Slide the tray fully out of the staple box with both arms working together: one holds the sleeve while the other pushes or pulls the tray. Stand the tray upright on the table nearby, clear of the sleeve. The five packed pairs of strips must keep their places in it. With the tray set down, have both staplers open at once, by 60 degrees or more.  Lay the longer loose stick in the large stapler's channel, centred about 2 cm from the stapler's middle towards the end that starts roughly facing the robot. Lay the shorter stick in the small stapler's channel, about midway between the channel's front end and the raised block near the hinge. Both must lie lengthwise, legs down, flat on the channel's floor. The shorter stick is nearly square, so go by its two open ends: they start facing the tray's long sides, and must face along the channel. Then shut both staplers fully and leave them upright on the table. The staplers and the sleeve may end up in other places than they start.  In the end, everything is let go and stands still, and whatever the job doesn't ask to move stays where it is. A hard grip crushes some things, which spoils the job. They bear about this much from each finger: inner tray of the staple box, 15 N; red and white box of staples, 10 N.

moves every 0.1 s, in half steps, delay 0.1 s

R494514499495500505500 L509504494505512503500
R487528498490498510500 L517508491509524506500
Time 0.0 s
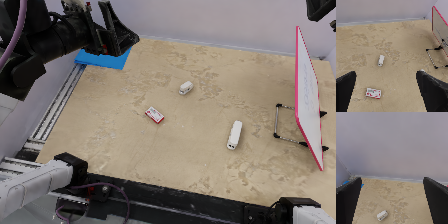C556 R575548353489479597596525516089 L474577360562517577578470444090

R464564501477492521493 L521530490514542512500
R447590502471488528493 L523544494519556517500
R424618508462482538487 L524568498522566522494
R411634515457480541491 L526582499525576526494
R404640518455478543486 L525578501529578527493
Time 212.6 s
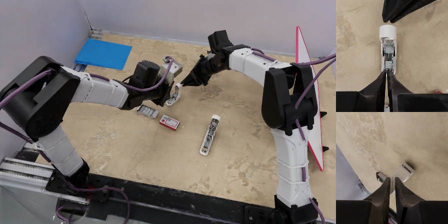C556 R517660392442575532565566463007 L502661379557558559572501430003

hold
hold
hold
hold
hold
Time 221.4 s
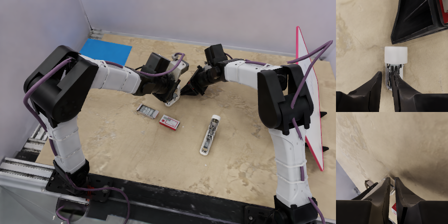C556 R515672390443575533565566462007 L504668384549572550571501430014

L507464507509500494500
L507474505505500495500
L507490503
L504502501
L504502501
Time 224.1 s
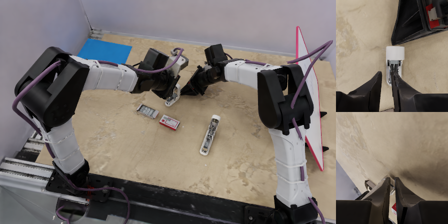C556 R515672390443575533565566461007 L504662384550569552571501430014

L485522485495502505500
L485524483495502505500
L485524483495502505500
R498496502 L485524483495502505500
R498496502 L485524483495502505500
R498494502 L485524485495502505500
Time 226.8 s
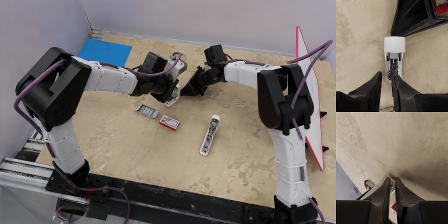C556 R515672389443575533565566461007 L502666382549571550571501429014

L498516498
L498512498500500500500
L498510498
L498508498
L498508498
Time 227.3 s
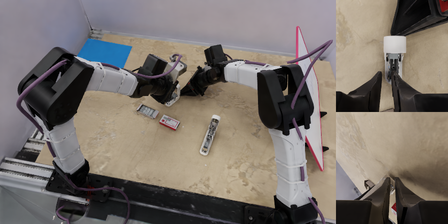C556 R515672389443575533565566461007 L502668382549571550571500429014

L498508498
L498508498
L498508498
L498508498
L497506496
L497506496
L497506496
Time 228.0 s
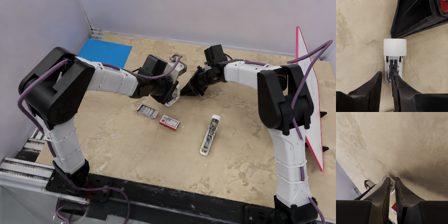C556 R515672389443575533565566461007 L502668382550571550571500429014

L497504496
L497504496
L497504496
L497504496
L497504496
L497504496
L497504496
L498504498
L497504496
L497504496
L498504498
L498504498
L498504498
L498504498
L498504498
L503492507502500500500
L511480514
L513480516
L514480518
L516480519
L516480519506500497500
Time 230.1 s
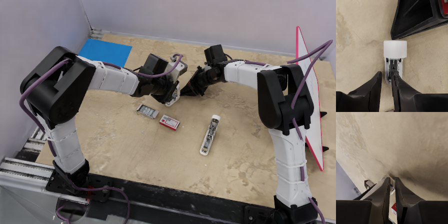C556 R515672389443575533565566461007 L502668382549572549571500429014

L518480521507500497500
L518480521507500497500
L513492514506500497500
L505502507502500500500
L505502505
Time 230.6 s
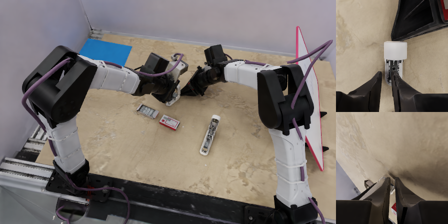C556 R515672389443575533565566461007 L503668383549572549571500429014

L505502505
L505502505
L505502505
L505502505
L505502505
L505502505
L505502505
L505502505
L505502505
L510494510504502499500
L515488517506502497500
L520482521506502497500
L523478524506502497500
L515490515
L505502503502500500500
L504502501
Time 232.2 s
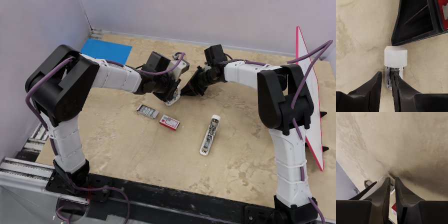C556 R515672389443575533565566461007 L504668384549572549570501429014

L505500503
L503502504
L503502504
L505500503
L504502501
L503502504
L501502504
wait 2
L500500502
hold
L500498502
L500496502
L500496502
L500494502
L500494502
L500492502
L500492502
L500494502
L500492502
L502492502
L502492502
L500492502
L500494502
L500494502
L502494500
L500494502
L500494502
L500494502
L502494500
L502494500
L500494502
L500494502
L500494502
L500494502
L500494502
L500494502
L502496500
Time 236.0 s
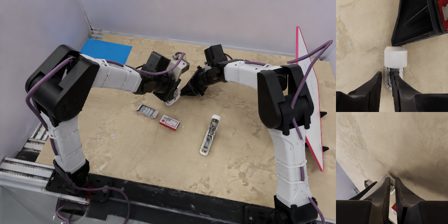C556 R515672389443575533565566461006 L504668384549572549570501429014

L502496502
L502496502
L500496502
L500496502
L500496502
L500496502
L502496502
L502494502
L502494502
L500492502
L501492504
L503492504
L505490503
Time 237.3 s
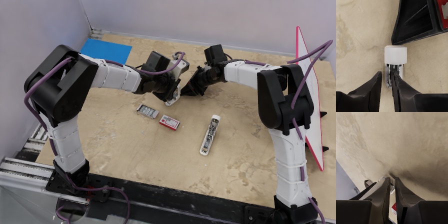C556 R515672389443575533565566461006 L504668384549572549570501429014

L507490505
L505490505
L505490507
L505490507
L507490507
L507490507
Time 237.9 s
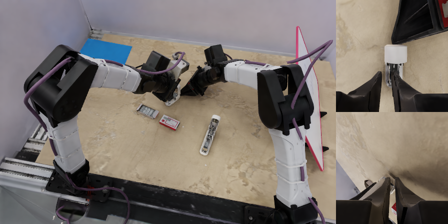C556 R515672389443575533564566461006 L503668384548573549570501429014

L505490507
L505492505
L505492505
L505492503
L505494505
L503494504
L503496504
L503496504
L503496504
L503496504
L503496504
L502496502
hold
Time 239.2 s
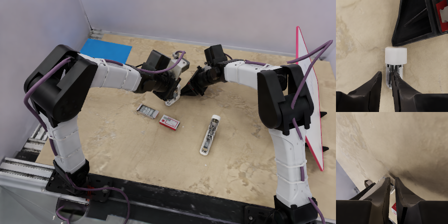C556 R515672389443575533564566461006 L504667385549572549570501429014

hold
hold
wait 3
L500488502502500498500
L503474504505500495500
L503468504505500495500
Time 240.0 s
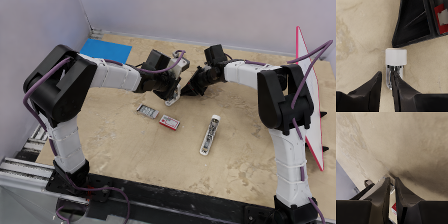C556 R515672389443575533564566461006 L504666385549571550570501429014

L503468504505500495500
L502484502
hold
hold
L500504500
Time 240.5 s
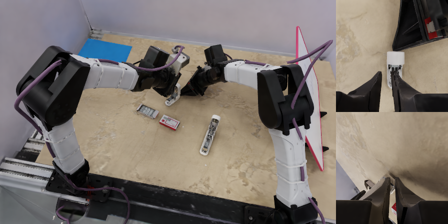C556 R515672389443575533564566461006 L505661386551568552571501429014

L500504500
L500504500
L500506498
L498506498
L498506498
L498506498
L499506496
L497508496
L497508496
L497508496
L497508496
L497506496
L498506498
L500506498
L500506498
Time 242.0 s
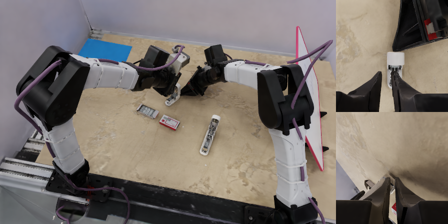C556 R515672389443575533564566461006 L505660386551568552571501429014

L500504498
L500504498
L500504498
L500504498
L500504498
L500504500
R500490508504500499500 L500484500504500497500
R499480516506500501500 L502462502509500492500
R504478520 L499460494514500487500
R507482517502500500500 L496456489519500482500
R512484510 L489476476519500480495
R513482506 L486494470519500480495
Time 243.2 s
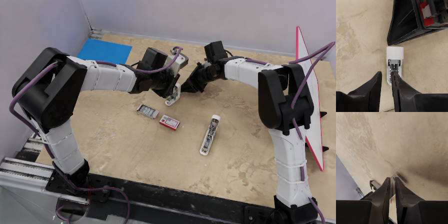C556 R514668392442574535564567463006 L503660384552566554571502429014

R515484495493498497500 L486502470515500483493
R518484486489500496500 L486504470512500486500
R516478487491500498500 L499482486512502488500
R513470492 L510466498514502485500
R510460500502500500500 L513460506512502488500
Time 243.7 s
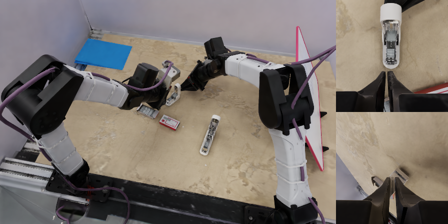C556 R515666391443576531565565461006 L498667377553564555571501430004

R505454507506500501500 L513466504510502488500
R506458509507500503500 L510470500508502490500
R506466509507500503500 L510472500508502490500
R507476507 L508474500506502491500
R509480502 L508484499505502493500
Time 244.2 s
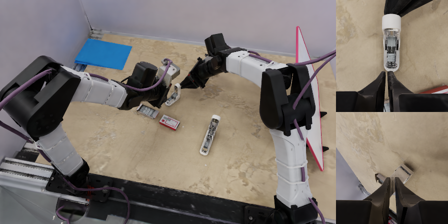C556 R515663391443576532565565461006 L499663378555560557571502430004

R509480502 L506496497
R509482502 L501504496
R509484502 L499506496
R506490501 L500504498
R506500499
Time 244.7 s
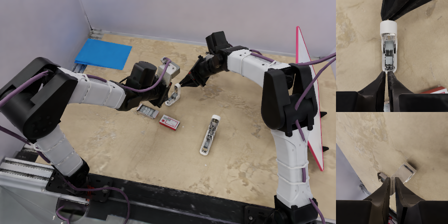C556 R515660392443575533565566462006 L500661378558558558570501429004

R502506498
R499508496
R499508494
R499508494
R499508496
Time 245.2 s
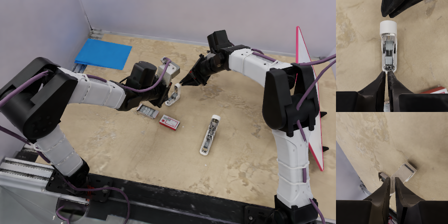C556 R516659392443575534565567463006 L500661378558558558570501429004

R499508496
R499508496
R499508496
R500508498
R499508496
R500508498
R500508498
R500506498
R500506498
R500506498
R500506498
R500504500
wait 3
R496502499500500498495 L500504502
R493502495500502498495 L503504504502500500500
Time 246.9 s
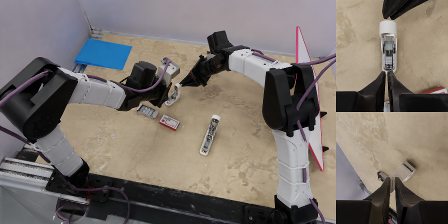C556 R516660391443575533565566462005 L500661378558558558570501429004

R493502495 L505514503
R493502495 L507524503
R496498499 L504532501
R496496503 L502532502
R496494503 L501522504504500499500
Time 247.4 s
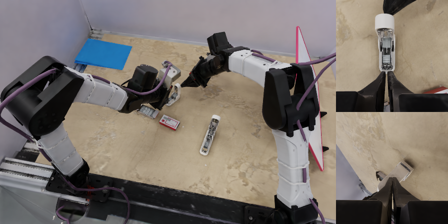C556 R516661391443576532565565461000 L501666377557559557570501428004

R497492505 L501514506504498499500
R497494505 L503504507
R497492505 L503500507
R496492503 L501500506
R496492503 L499500506
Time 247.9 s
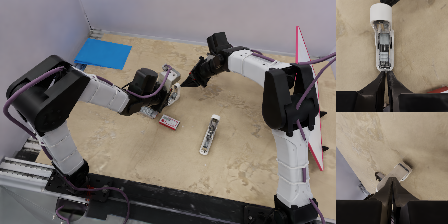C556 R516661391444576533565565460000 L501668376558559556570501428004

R496492503 L499500506
R498490502 L499500506
R498490502 L501500504
R500492502
R500492500
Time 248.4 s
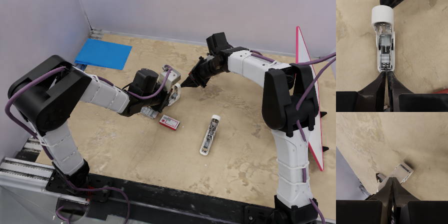C556 R516661391444576533565565460000 L501669377557558557570501429004

R500492500
R500494500
R500496500
hold
hold
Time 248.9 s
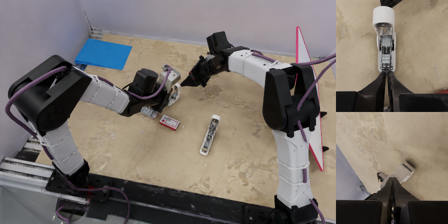C556 R516660391444576534565566461000 L501668377557558558570501429004

hold
R498500500
R498496498
R493498497
R491500496
R486500492
R484500491500498502500
R484500489
R484498489
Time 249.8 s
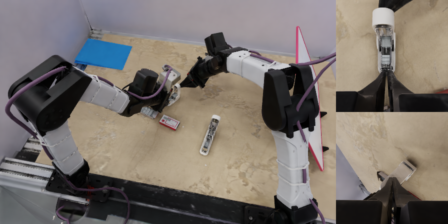C556 R514661390443576533565566461000 L501668377557558558570501429004

R484498489
R483500487
R484502489
R486504488
R488504492
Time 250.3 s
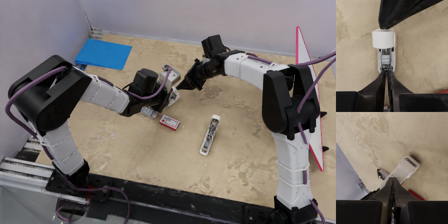C556 R511661387443575533565566462000 L501668377557558558570501429004

R493504493
R495502497
hold
hold
hold
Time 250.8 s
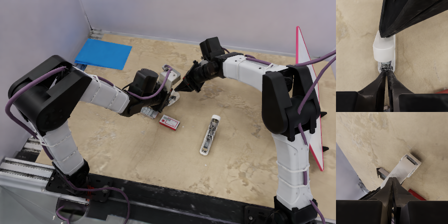C556 R510661386443575533565566462000 L501668377557558558570501429004

hold
L496490499
L493478495
L488470492
L484458489498500500500
L474448479494500503506
L462450469491500508506
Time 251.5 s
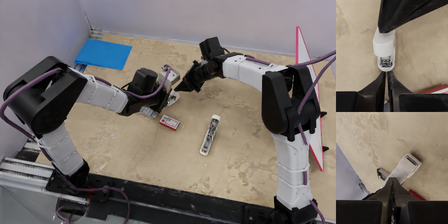C556 R510661386443575533565566462000 L500667376557560557570501429004

L458456463488500510514
L458462461486500513510
L469464477491500508508
L482462493
R498500498 L493462505
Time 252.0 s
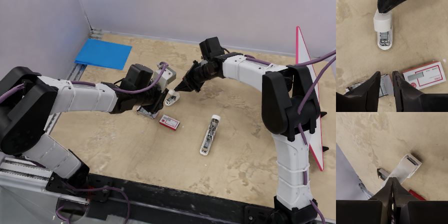C556 R510661386443575533565566462000 L494661369553567552570500429019

R493502497 L500462512
R491504494 L501464514507500495500
R488506492 L503464514507500495500
R488508490 L503462516509500494500
R488508492 L503464516509500494500
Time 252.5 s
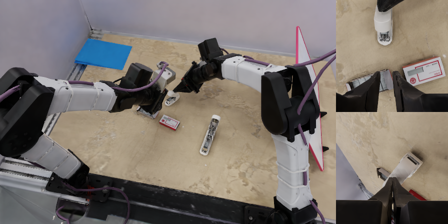C556 R508662385443575533565566462000 L493661368552569551570500429019

R491510494 L503466516507500495500
R491510494 L504476511506500497500
R493512495 L503490506
R493512495
R495510497 L499506496
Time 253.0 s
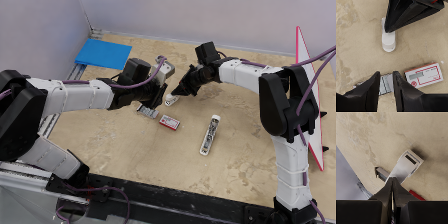C556 R506664383442575532565566462000 L493656371553565554571501430019

R498510498 L502504498
R498508500 L502504498
R500508502
R500506502
R502506500
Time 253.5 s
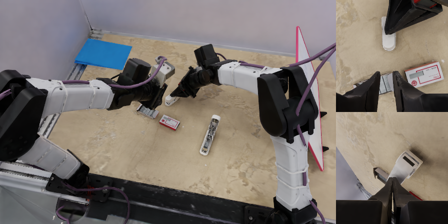C556 R506665382442575533564567462000 L493656370553565554571501429019

R502506500
R502506500
R502506500
R502506500
R502506500
R502506500
R502506500
R502506500
R502506500
R502506500
R502506500
R502506500
R502506500
R502506500
R500506500
R500506500
R500504500
R500504498
R500504500
R500504498
R500504500
R500504500
R500504498
R497460507506500501500
R493416518513500506500
R494410513513500504500
